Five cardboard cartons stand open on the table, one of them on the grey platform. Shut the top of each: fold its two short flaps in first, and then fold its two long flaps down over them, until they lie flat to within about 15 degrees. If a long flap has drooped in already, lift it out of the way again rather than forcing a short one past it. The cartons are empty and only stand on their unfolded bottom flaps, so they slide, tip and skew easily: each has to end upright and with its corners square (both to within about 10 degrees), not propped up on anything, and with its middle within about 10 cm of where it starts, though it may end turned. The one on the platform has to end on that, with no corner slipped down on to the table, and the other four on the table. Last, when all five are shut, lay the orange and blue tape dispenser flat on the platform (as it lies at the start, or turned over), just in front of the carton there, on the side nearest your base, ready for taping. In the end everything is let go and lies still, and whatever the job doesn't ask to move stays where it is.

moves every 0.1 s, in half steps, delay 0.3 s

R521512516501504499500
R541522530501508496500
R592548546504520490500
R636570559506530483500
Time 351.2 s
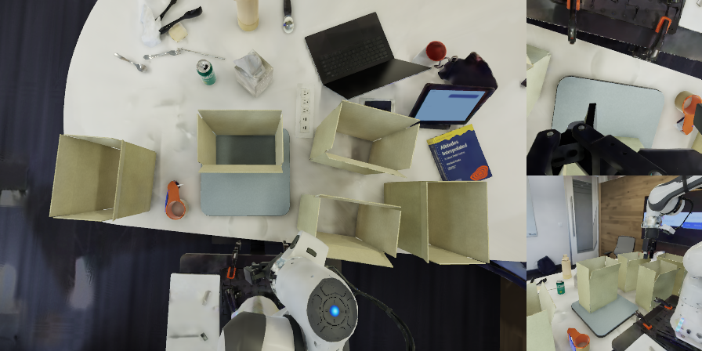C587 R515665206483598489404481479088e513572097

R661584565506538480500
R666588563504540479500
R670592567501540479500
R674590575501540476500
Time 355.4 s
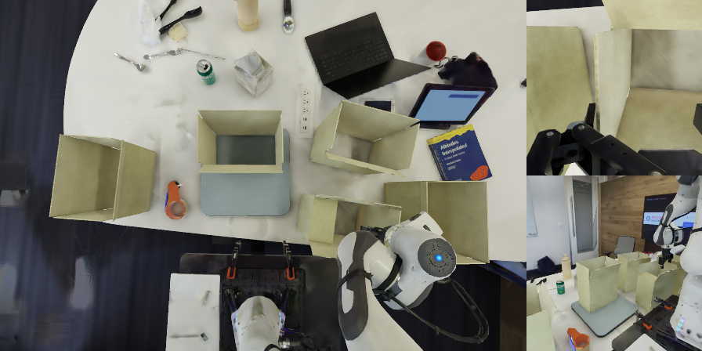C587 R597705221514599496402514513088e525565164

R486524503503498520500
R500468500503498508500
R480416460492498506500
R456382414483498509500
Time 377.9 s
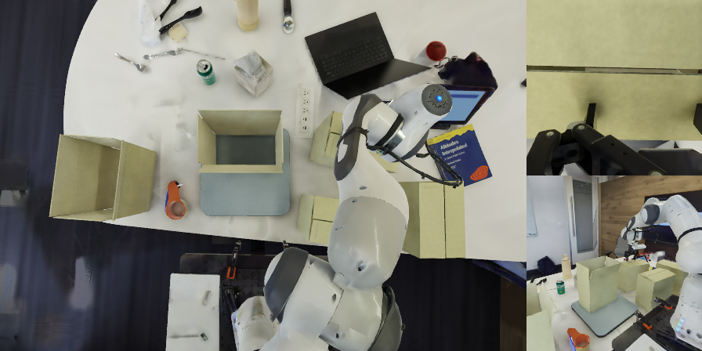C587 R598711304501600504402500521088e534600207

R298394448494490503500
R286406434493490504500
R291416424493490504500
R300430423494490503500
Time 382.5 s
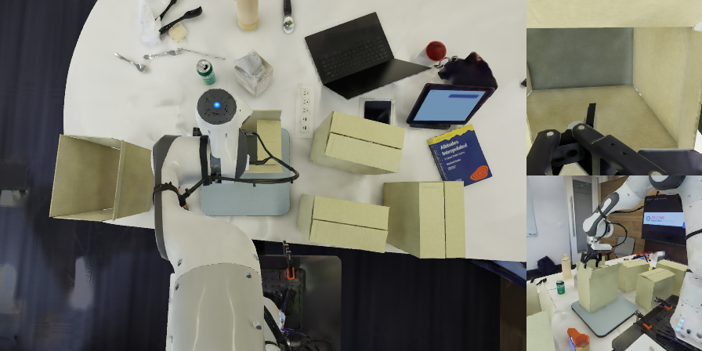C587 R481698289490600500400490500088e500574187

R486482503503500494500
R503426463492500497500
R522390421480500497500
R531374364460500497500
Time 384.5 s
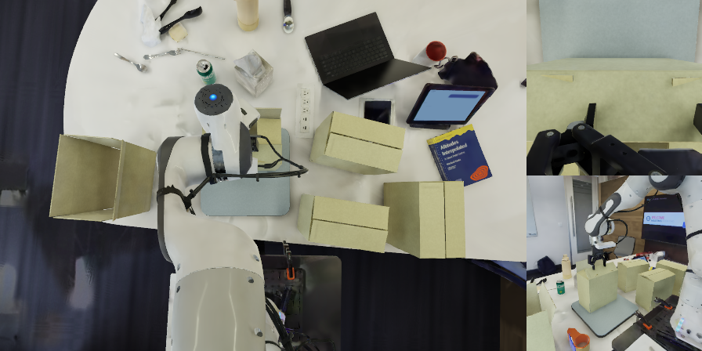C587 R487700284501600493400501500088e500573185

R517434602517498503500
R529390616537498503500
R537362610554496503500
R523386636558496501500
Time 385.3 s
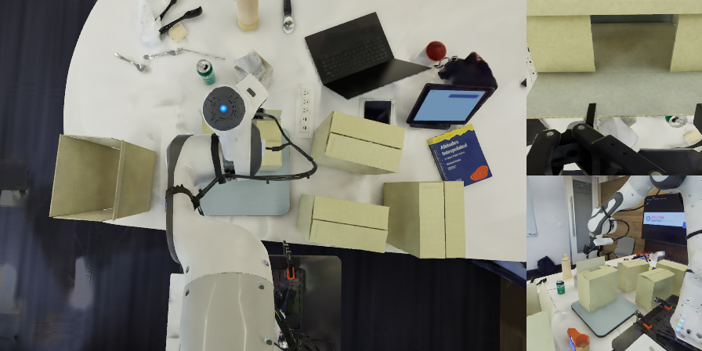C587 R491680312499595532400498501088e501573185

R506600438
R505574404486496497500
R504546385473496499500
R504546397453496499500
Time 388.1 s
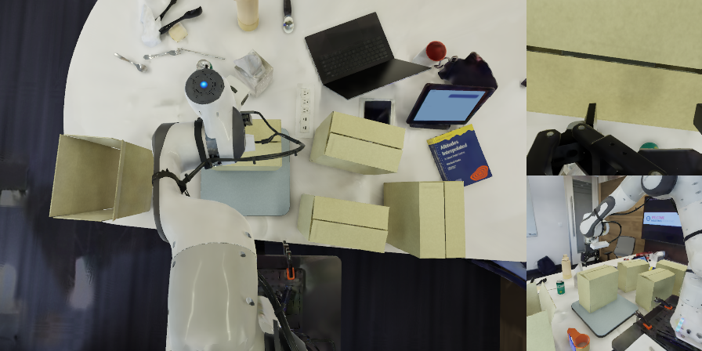C587 R483696299501600501401501486088e498578191

R496502501
hold
hold
R475498500501492499500
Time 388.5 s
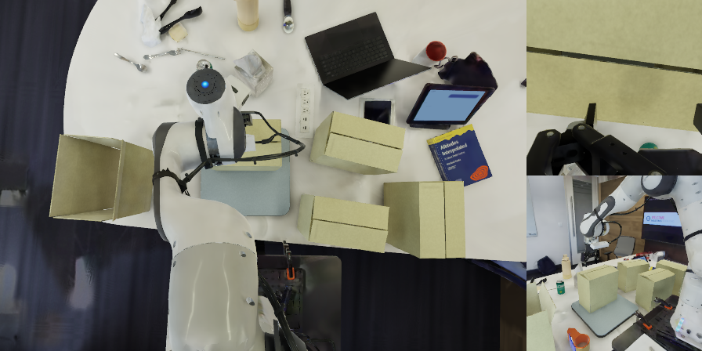C587 R482696299500600501401500487088e498578191

R450496499503484500500
R393490495504464499500
R343486490506446500500
R319484489507436499500
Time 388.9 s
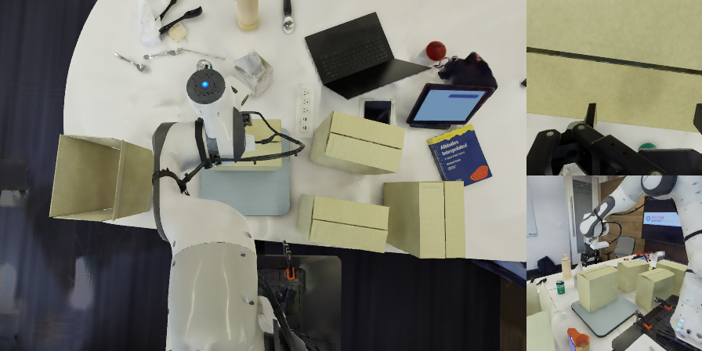C587 R481696298500600500401500484088e497578191

R316484489508434497500
R327488492510434496500
R335490493510434496500
R337490496510434496500
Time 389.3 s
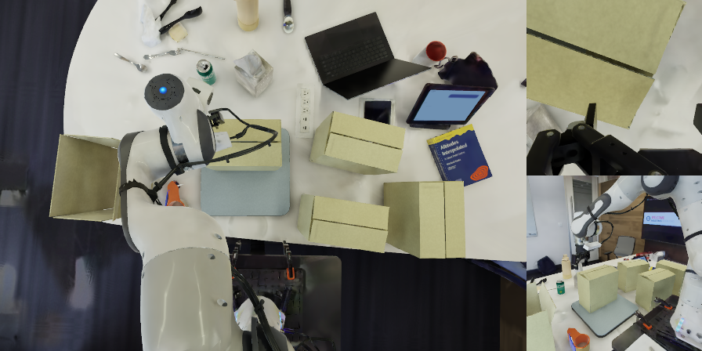C587 R455694295497600502410498457088e492578191

R336490498510434496500
R333490498510434496500
R330488498510434496500
R329488496508434494500
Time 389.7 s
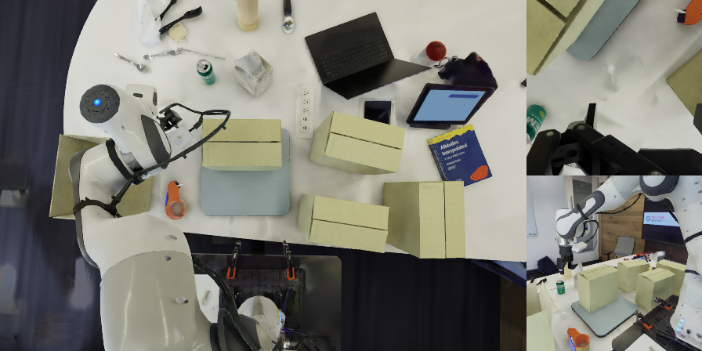C587 R428692291495600505429500429088e485581191

R329488499510434496500
R319488500510432496500
R311490503511430497500
R356494506508446497500
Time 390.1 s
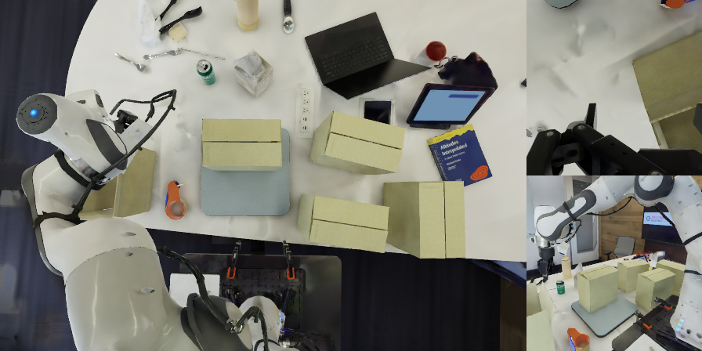C587 R402690286494600506457502410088e477587193

R405498510508462497500
R456500518506480497500
R485496524506490497500
R494492523506496497500
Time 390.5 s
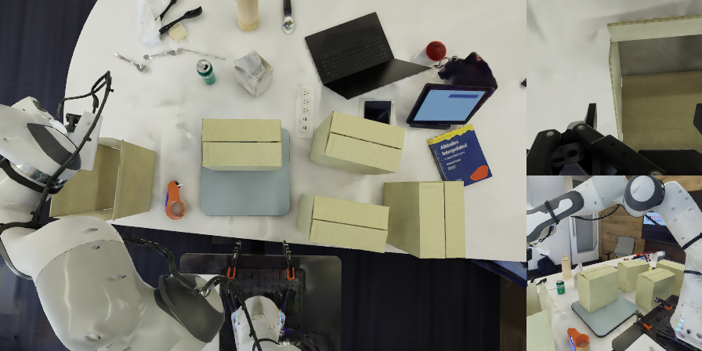C587 R378689282492599506486505401088e469596196

R497492517506498497500
R499492516506498497500
R499494513
R496494510
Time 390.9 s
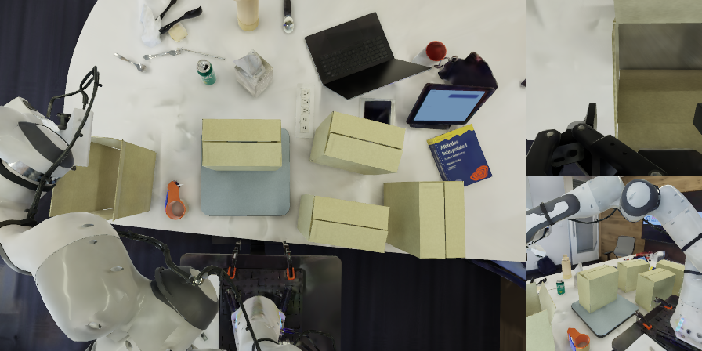C587 R377690284492599506490505401088e466599197

R497496506
R497500503
hold
hold
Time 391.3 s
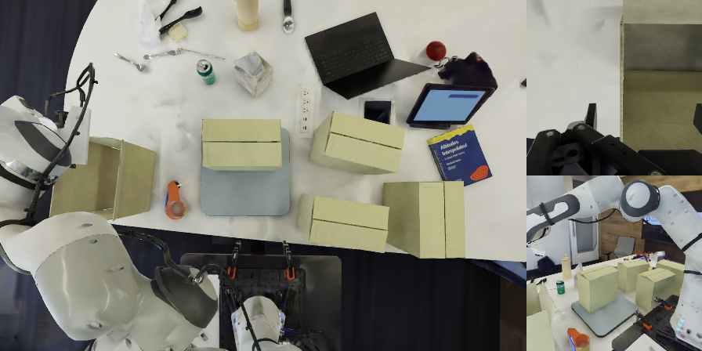C587 R377689285493599508492508401088e466599197

hold
hold
hold
hold
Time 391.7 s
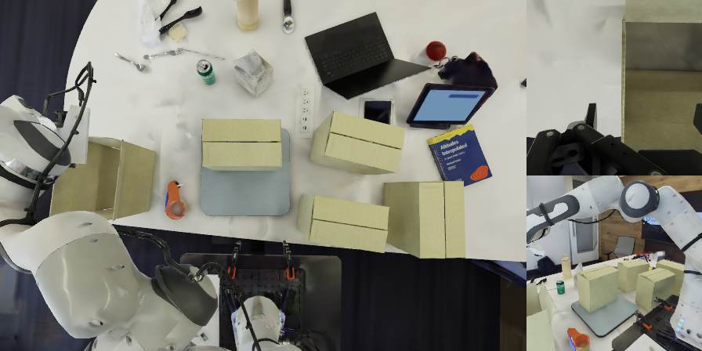C587 R376689286493599508492508401088e466600197

R489532503506500497500
R479566507513498493500
R487598470518498487500
R497620435524500484500
R497596395506500489500
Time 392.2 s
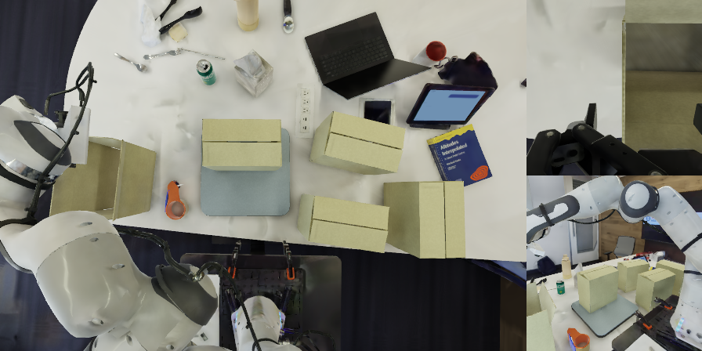C587 R377691286495599509491509401088e465601197

R495558368486500494500
R504552380475500500500
R512564391469500503500
R518500385469502503500
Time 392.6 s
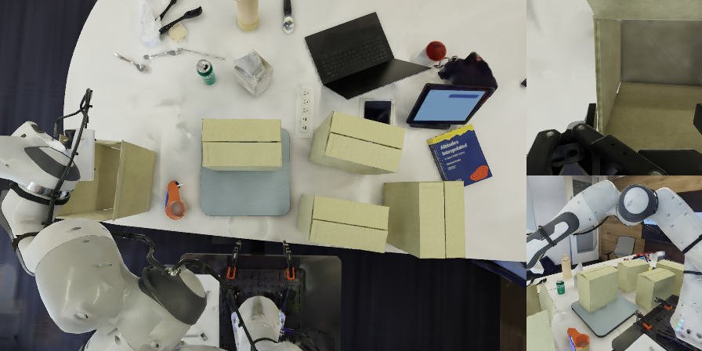C587 R372709273501599513493513401088e461603195

R514430376472500503500
R512354354469498503500
R518300332466496503500
R517378327472496503500
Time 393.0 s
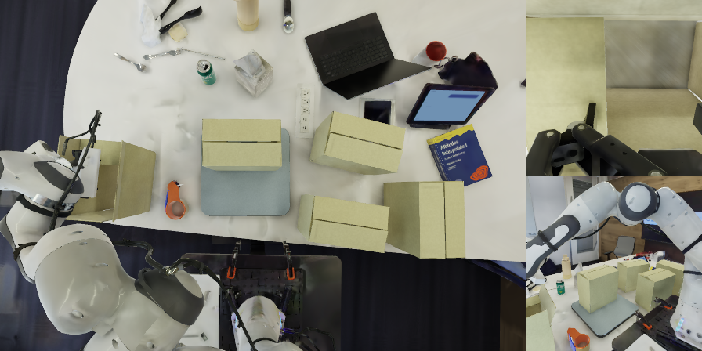C587 R371714259500600499491499400088e462599193

R517476333479496501500
R518568436487496499500
R516616538493500499500
R519606612510502501500
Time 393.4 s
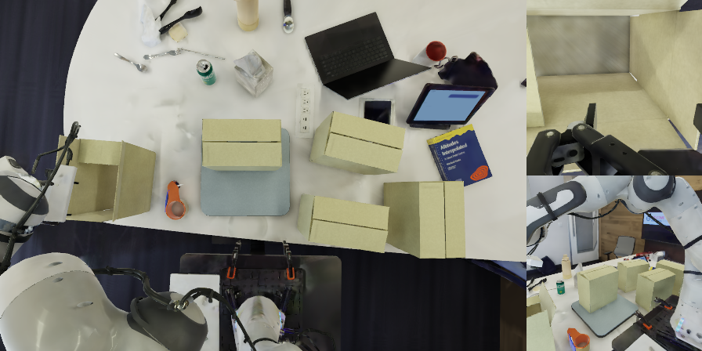C587 R368691237498599486493485401088e465591189

R520586647525502503500
R513584609533498501500
R504586561534496500500
R497528514521496501500
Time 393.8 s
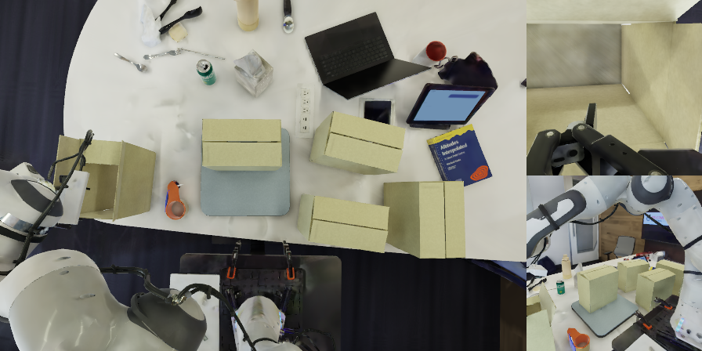C587 R372706244501599487491487401088e464593190

R496468487511498503500
R547412493504500493500
R600378507504500482500
R661366505501500462500
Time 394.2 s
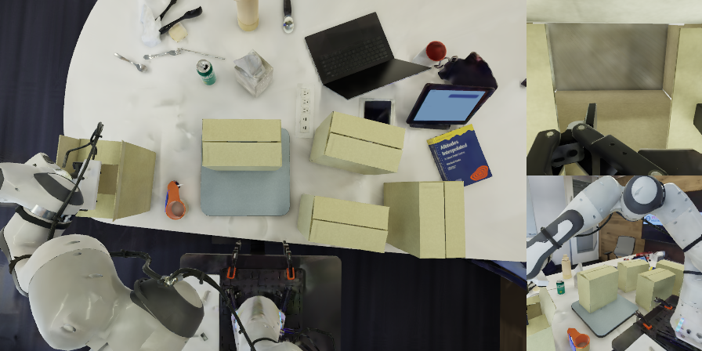C587 R371713251500600498493498400088e463595191

R701368499500498446500
R709422488498498451500
R702476478498496459500
R612546484497496477500
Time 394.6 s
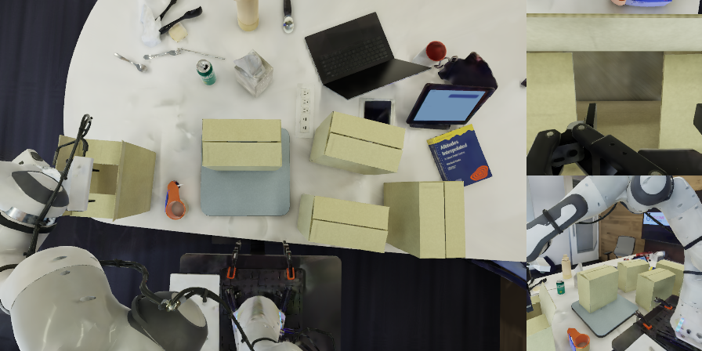C587 R386696254515599498491500400088e466589188

R527590496499496490500
R456566496
R417530499
R400514504503498508500
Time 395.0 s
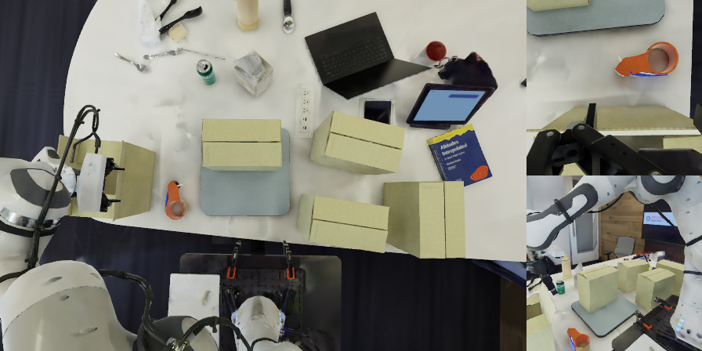C587 R405695253531595497491500400088e469584185

R397512510501500513500
R408532510501500521500
R418554509499502530500
R426572506499502547500
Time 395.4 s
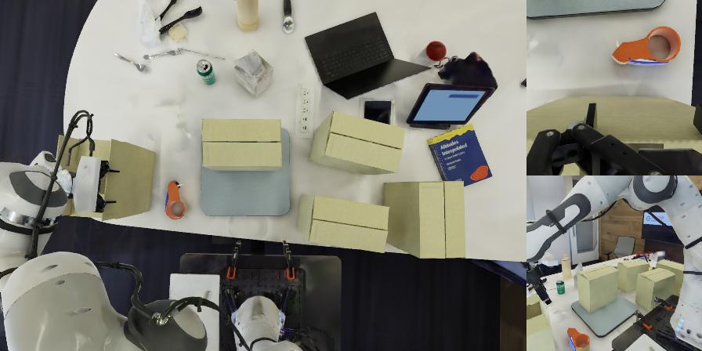C587 R393700253529596499493501400088e464590187

R435580503497502559500
R446558497497502542500
R455532492496500521500
R426462506499498521500
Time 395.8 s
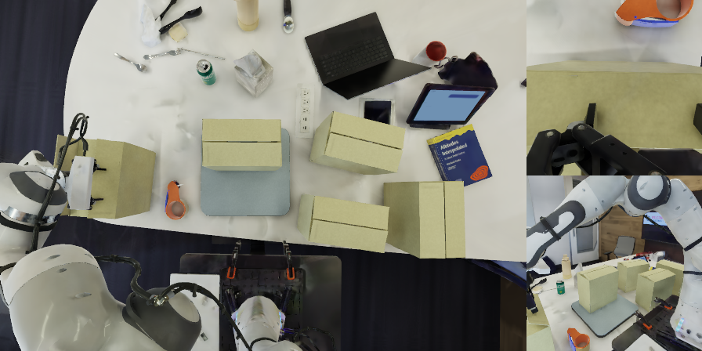C587 R379708255510599501493502400088e462594190

R390406523500498531500
R359356537502498555500
R345330543503498576500
R337400530502496569500
